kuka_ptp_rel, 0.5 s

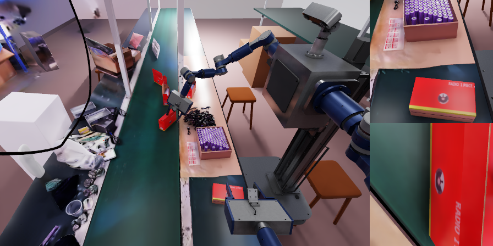R joints -44 71 49 -72 32 79 -28, 591 -253 91, 39 4 -92, 79 -53 31, 79. L joints 14 13 0 -75 27 -87 -76, 337 395 308, -3 -89 -45, -100 3 -1, 86. Camera 542 711 887, -3 -75 -66, -100 3 0

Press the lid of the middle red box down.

R: PTP_REL {A1 -0.07, A2 0.08, A3 -0.15, A4 -0.17, A5 -0.26, A6 0.05, A7 0.33}
R: GRIP(79.8)
